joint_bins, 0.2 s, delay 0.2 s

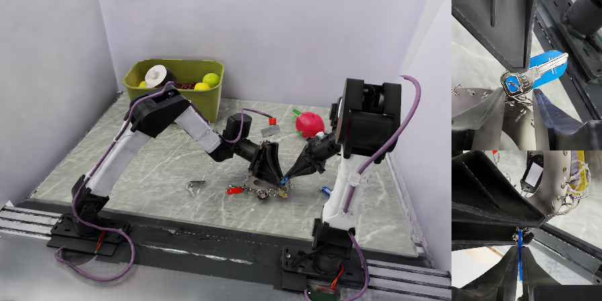R joints -6 93 56 -59 -43 10, 219 -210 101, -2 68 -74, -31 -70 -64, 4. L joints -49 136 78 46 69 -14, 210 -184 78, -48 -88 -6, -81 41 41, 23. Camera -452 -143 705, 77 14 -62, 17 -98 0

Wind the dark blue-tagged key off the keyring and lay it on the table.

128 130 129 127 127 127 0 128 129 130 125 128 118 36
